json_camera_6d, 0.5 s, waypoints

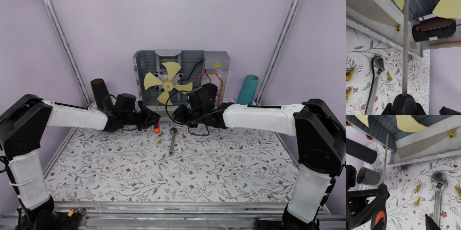R 23 7 728, -50 2 87, 80 40 45, 45. L -76 17 781, 71 1 71, 52 -68 -51, 26. Camera 661, -1 -77 -64
{"right": {"position": [0.023, 0.007, 0.728], "rotation": [0.336, -0.917, 0.215, 0.800, 0.398, 0.448], "gripper": 0.045}, "left": {"position": [-0.076, 0.017, 0.781], "rotation": [-0.477, -0.730, 0.489, 0.520, -0.684, -0.512], "gripper": 0.026}}

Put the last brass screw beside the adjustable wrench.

{"right": {"position": [0.059, 0.015, 0.796], "rotation": [0.200, -0.967, 0.159, 0.910, 0.244, 0.335], "gripper": 0.046}, "left": {"position": [-0.082, -0.007, 0.806], "rotation": [-0.479, -0.736, 0.479, 0.517, -0.677, -0.523], "gripper": 0.000}}
